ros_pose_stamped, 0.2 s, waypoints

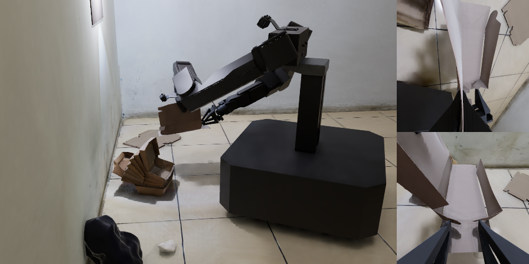R 414 -153 247, 72 44 -54, 51 -86 -2, 40. L 474 -45 332, 5 -30 -95, 54 -79 28, 1. Camera -285 1665 903, 35 -87 -34, -93 -37 0
right_pose: {position: {x: 0.4143, y: -0.1527, z: 0.2472}, orientation: {x: -0.849, y: -0.226, z: -0.458, w: 0.136}}
right_gripper: {position: 0.0404}
left_pose: {position: {x: 0.4743, y: -0.0452, z: 0.3319}, orientation: {x: 0.947, y: 0.284, z: -0.020, w: 0.152}}
left_gripper: {position: 0.0010}

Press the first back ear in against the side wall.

right_pose: {position: {x: 0.4235, y: -0.1539, z: 0.2506}, orientation: {x: -0.846, y: -0.226, z: -0.464, w: 0.132}}
right_gripper: {position: 0.0415}
left_pose: {position: {x: 0.4743, y: -0.0453, z: 0.3319}, orientation: {x: 0.946, y: 0.284, z: -0.020, w: 0.153}}
left_gripper: {position: 0.0004}
